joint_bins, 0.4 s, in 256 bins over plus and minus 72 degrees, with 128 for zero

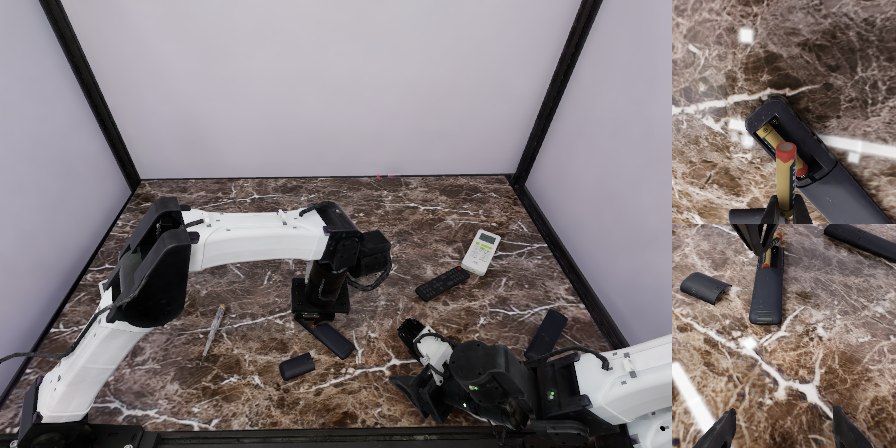R joints 80 72 12 21 21 15, 128 -124 56, 52 63 -57, 77 -64 0, 57. L joints -61 136 116 -80 -10 -70, 225 44 44, 6 22 -97, 15 -97 -21, 10. Camera -174 -20 663, 73 3 -68, 4 -100 -1

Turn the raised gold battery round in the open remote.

128 128 128 128 128 128 155 127 130 127 133 125 86 20
